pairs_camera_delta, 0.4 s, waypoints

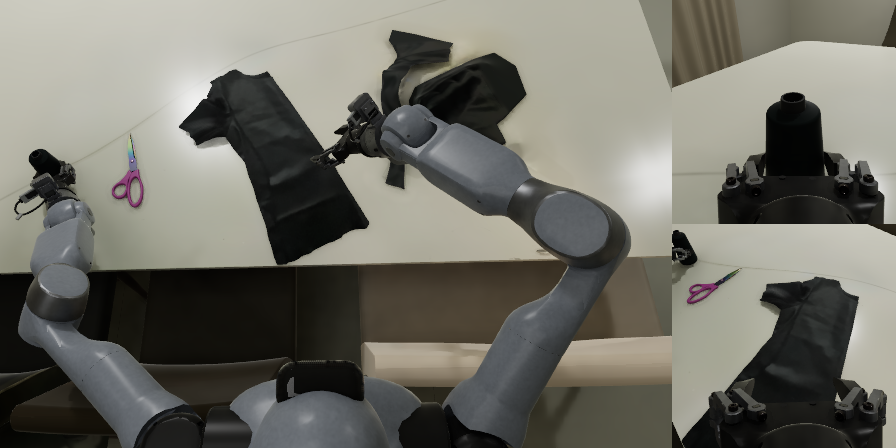R -27 -175 1188, -53 -6 84, 60 -73 33, 88. L -763 -149 1405, -53 -49 69, 81 -53 25, 63. Camera 1259, -1 -41 -91

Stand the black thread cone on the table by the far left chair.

R: rotation rx=+0.1 ry=+0.1 rz=+0.0 grip=+1 | L: position x=+0 y=+0 z=+1 grip=-41
